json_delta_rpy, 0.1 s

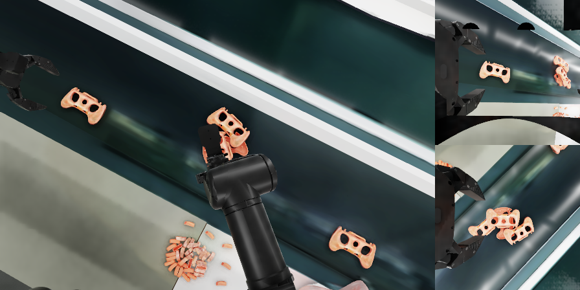R 505 -65 106, 8 6 -99, 78 -62 3, 101. L 397 507 99, 14 -38 -91, -95 -32 -1, 102. Camera 445 -85 1050, 12 8 -99, 58 -81 0

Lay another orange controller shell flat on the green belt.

{"right": {"position": {"x": 1.5, "y": 0.6, "z": -10.9}}}
